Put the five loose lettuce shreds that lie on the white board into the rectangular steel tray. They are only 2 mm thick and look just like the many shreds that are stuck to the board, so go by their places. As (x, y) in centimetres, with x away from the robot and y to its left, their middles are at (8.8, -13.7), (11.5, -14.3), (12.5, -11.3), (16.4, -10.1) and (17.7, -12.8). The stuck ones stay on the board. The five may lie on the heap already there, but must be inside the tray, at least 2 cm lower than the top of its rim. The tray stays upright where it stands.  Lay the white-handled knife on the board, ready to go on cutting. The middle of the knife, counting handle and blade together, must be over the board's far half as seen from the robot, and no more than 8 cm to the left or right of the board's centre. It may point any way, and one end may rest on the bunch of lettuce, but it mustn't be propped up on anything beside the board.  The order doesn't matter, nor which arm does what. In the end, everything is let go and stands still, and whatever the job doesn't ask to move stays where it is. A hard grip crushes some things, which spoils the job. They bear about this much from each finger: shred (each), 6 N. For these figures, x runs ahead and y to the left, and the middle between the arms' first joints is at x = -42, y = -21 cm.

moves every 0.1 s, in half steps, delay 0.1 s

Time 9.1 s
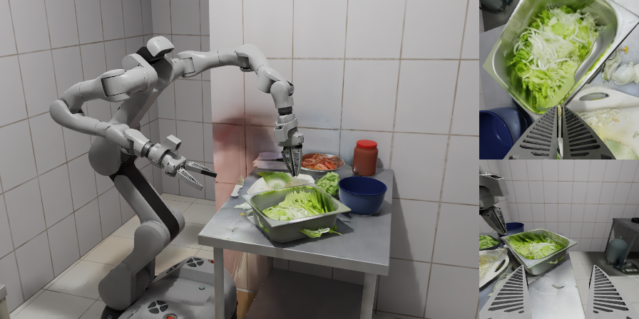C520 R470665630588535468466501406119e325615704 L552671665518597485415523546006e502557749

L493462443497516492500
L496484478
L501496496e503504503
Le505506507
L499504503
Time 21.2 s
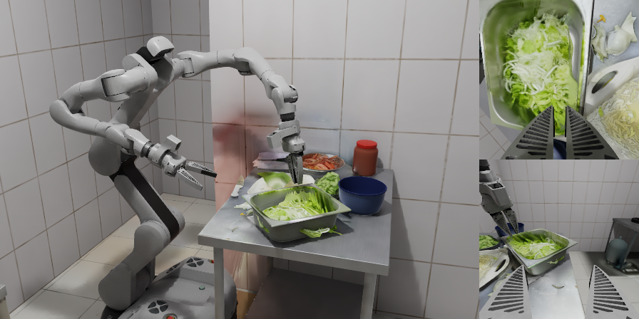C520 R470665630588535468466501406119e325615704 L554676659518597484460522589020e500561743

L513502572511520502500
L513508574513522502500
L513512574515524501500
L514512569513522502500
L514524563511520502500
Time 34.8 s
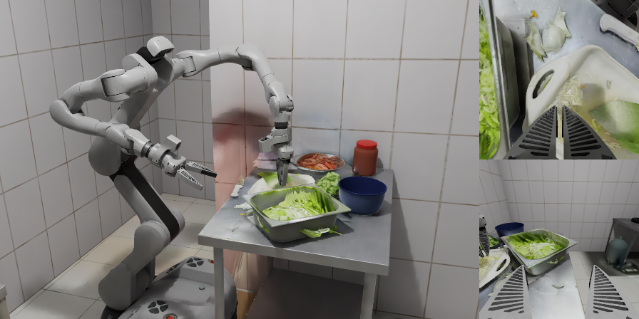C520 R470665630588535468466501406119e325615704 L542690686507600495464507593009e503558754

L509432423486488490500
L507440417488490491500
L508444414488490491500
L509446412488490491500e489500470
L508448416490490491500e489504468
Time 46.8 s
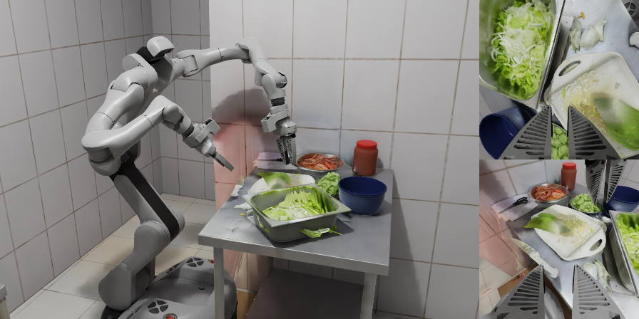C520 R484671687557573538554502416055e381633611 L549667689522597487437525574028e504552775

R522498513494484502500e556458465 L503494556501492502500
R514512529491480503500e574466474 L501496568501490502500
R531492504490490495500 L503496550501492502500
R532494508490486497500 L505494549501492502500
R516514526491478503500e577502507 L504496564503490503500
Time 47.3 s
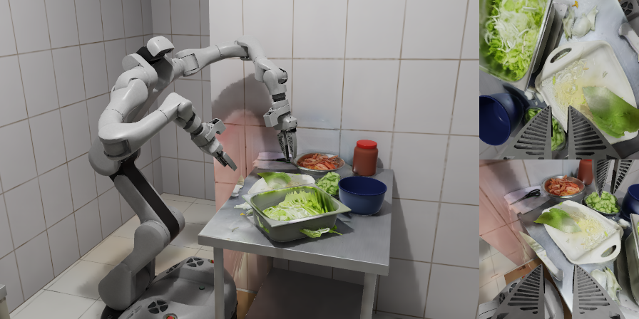C520 R486674693547577542566501425055e397627606 L550666702521597488432524570028e502550786

R524508532490476501500e584496508 L506494572503490501500
R528506526489476500500 L508494569501490502500
R526510527490476501500 L504494566501490502500
R515516531491476503500e572480511 L504494560501492502500
R518514527491476503500e567468504 L503494556501492502500
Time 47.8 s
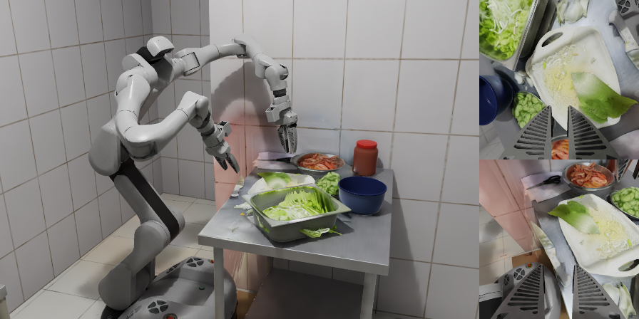C520 R488681701533583544581500441055e415628610 L552664718521597491427522564028e499549797

R526510525490476501500 L502494554501492502500
R524512525490476501500 L503496550501492502500
R516518526491476503500e560458506 L502496546501494502500e483488523
R515518524491476503500e558448503 L500496542501494502500e484486521
R526510520491478499500 L504488530
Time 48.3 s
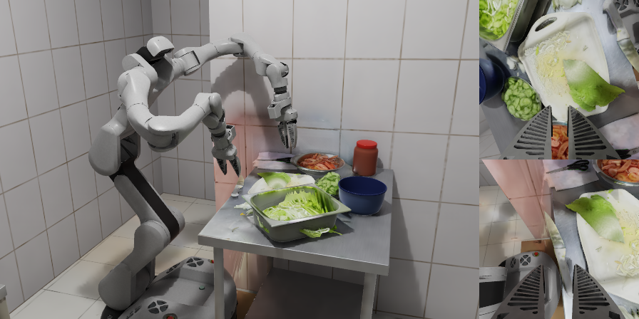C520 R488688708518589543592501460055e431621613 L553663731520598493422520560028e495548805

R522502513495486498500 L498496520
R513504512496488499500e533460503 L498500518501498502500
R509510514494486502500e537454504 L496502518
R517502513496486501500 L498502518501496502500
R519502510497490499500 L496502514e494486500
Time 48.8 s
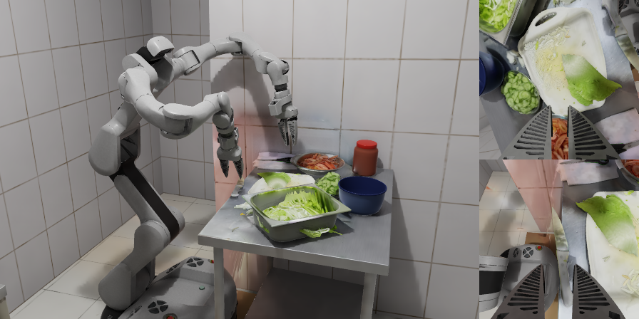C520 R490692712510591540596501473055e440612614 L554662736520598493421520558028e493547808

R512504509497492499500 L496502514e495484498
R505506509496492501500e524470506 L505492507
R505504507496492501500e524466506 L501496508
R513498508497494499500 L498502511
R507504508498494501500 L498502511501498502500
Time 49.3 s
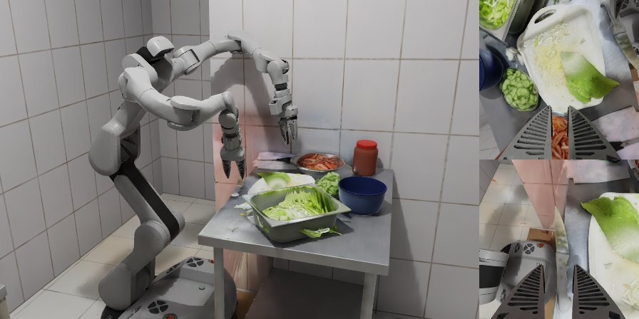C520 R492693714506592538598501480055e446606616 L554662739520598494421520557028e491546809

R506504504 L496502508e498490494
R505500502e506482500 L498502505e498490494
Re504484499
R506494500
R503498501 L496502499
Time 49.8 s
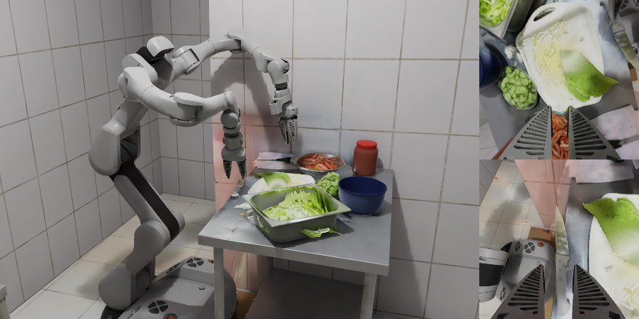C520 R492694714505593537598501483055e448604617 L555662740520598494420520557028e491545809

L496502499
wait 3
R499518498
R499538498
R502550495499498498500
R501550496
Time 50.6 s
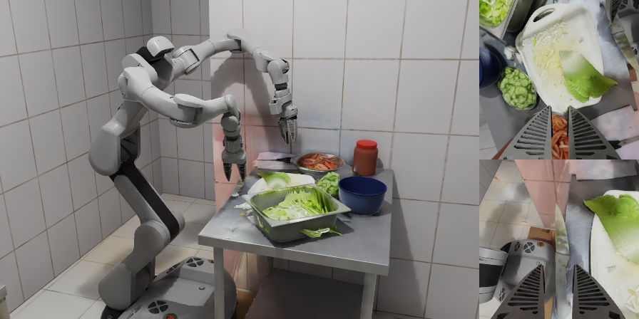C520 R492698714505593538599501483055e447605617 L554662740519598494420519557028e491545809

R497538499
R497528499
R502518499
R502514499
R499508498500500500462
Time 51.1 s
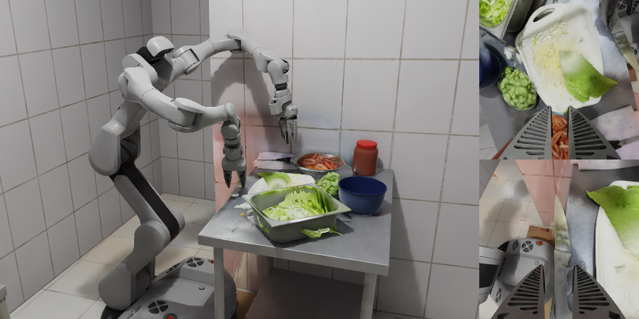C520 R492705714505592538599501483055e446608618 L554662740519598494420519557028e491545809

R499506498500500500462
R501504497500500500481
R501504497
R499504496
R499504496
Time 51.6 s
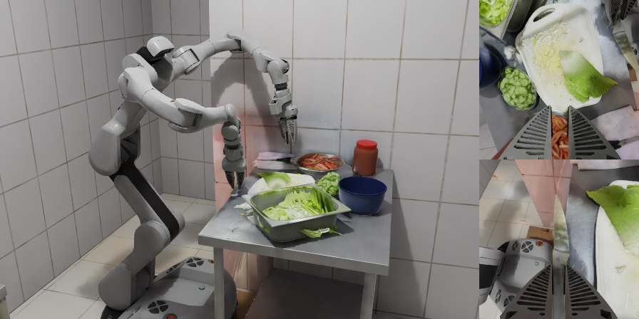C520 R493706714505592538599501483020e446608618 L554662740519598494420519557028e491545809

R499492496498498501507
R499478496
R508452499
R511434502
R533428503
R550428503
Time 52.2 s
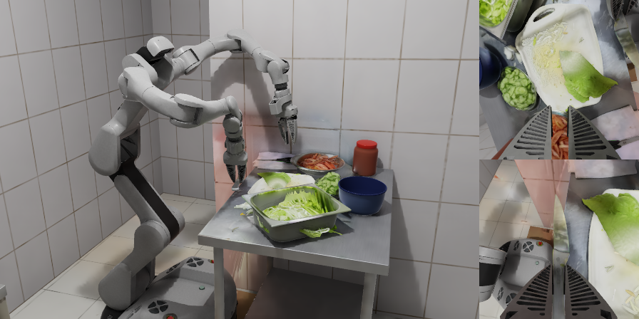C520 R495697714505593538599502484020e448604618 L554662740519598494420519557028e491545809

R539454501
R513482502
R499494504
R497496503
R499496503
R499496503
R499496503
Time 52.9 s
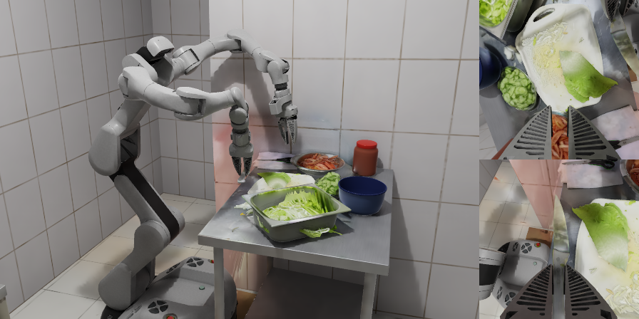C520 R500690714505593537599501484020e451599619 L554662740519598494420519557028e491545809

hold
hold
hold
R529498492500506500500
R557496482498510501500
R558494484497510499500
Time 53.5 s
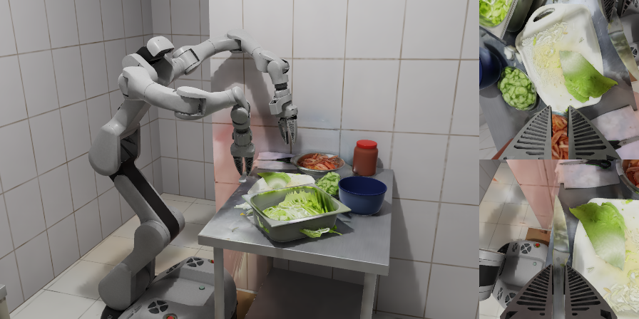C520 R503689713505593537598502481020e452599620 L554662740519598494420519557028e491545809

R562494484499510496500
R569496480497512499500
R577494477497512499500
R577494479497510499500
R577496477497510499500
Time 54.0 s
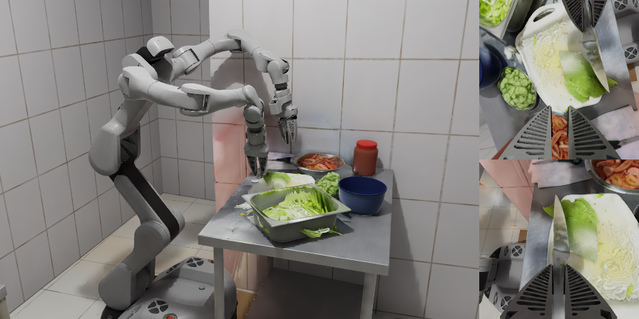C520 R519688708508593535596503471020e456597625 L554662740519598494420519557028e491545809

R575496478497512499500
R575498478497514499500
R575500478497514499500
R575500478496514499500
R572512476496512499500
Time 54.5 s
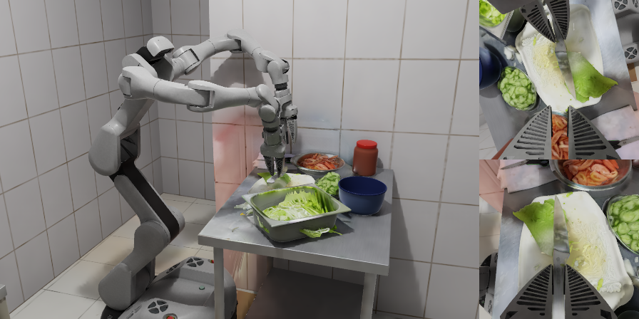C520 R537687703512594533591503459020e461596633 L554662740519598494420519557028e491545809

R571522479497510497500e516522552
R564528482497510499500e514526552
R537552491
R525570493
R509552497
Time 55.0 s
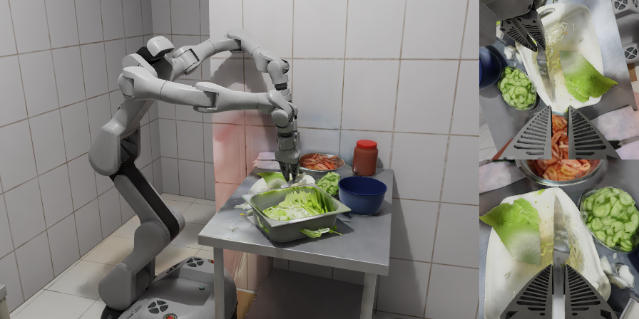C520 R552693698515594530588502452020e465600645 L554662740519598494420519557028e491545809

R500532500
R499524498
R500522494
R502518493
R502514493497498499522
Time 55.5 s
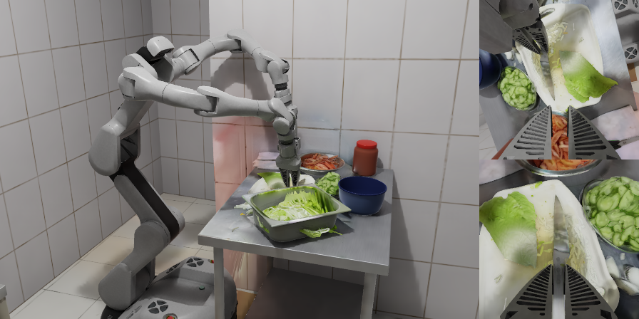C520 R553700699514594531588502452020e465604648 L554662740519598494420519557028e491545809

R500510494497498499522
R500508494497498499514
R500508494
R500506494
R501506496
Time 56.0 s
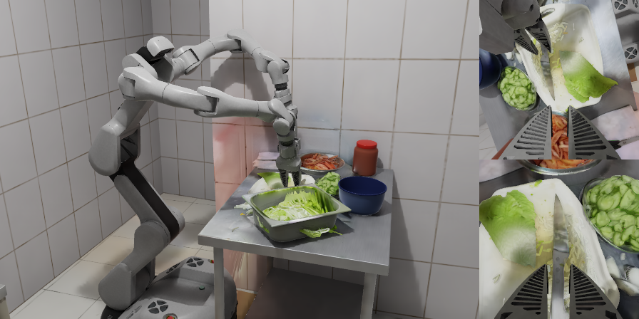C520 R553700699514594530588502453041e465604648 L554662740519598494420519557028e491545809

R501506496
R501486497
R501466497
R492432490
R481408483
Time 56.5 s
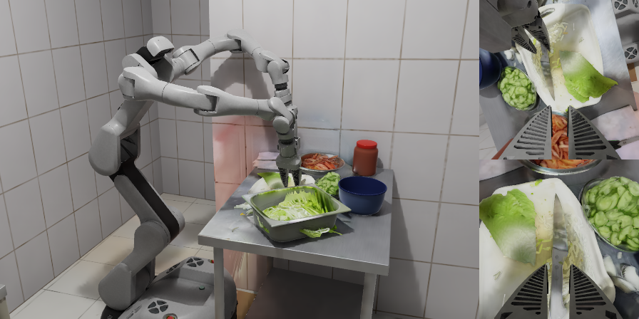C520 R552697698515595529588501453041e465602646 L554662740519598494420519557028e491545809

R468406469
R454414461e476466426
R471448472e481486454
R490486484
R499498496
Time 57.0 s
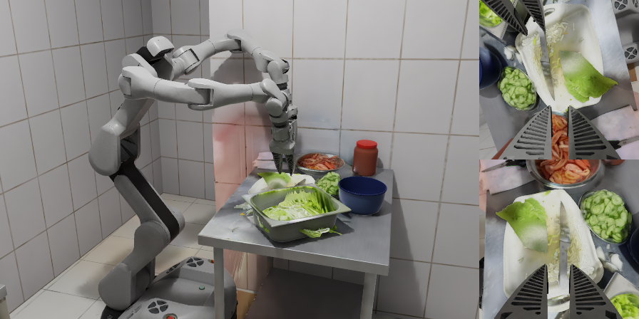C520 R545680692515594530588501453041e462594633 L554662740519598494420519557028e491545809

hold
hold
hold
hold
hold
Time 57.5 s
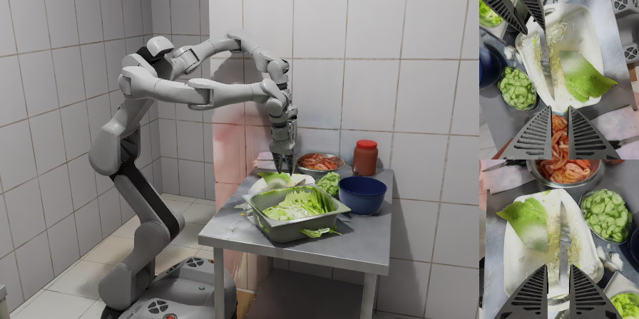C520 R545680692514594530588501453041e462594633 L554662740519598494420519557028e491545809

hold
hold
hold
hold
hold
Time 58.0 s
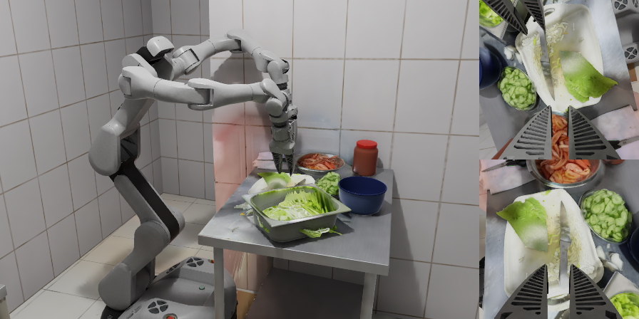C520 R545680692514594530588501453041e462594633 L554662740519598494420519557028e491545809

hold
hold
hold
hold
hold
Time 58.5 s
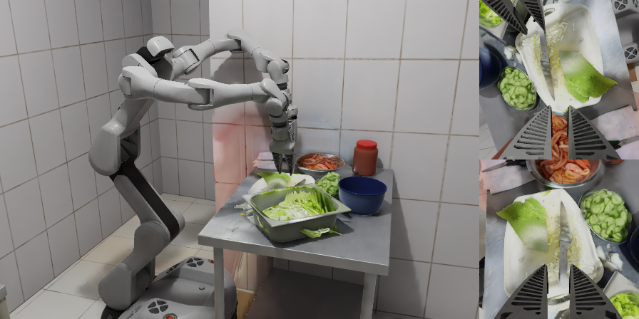C520 R545680692514594530588501453041e462594633 L554662740519598494420519557028e491545809

done
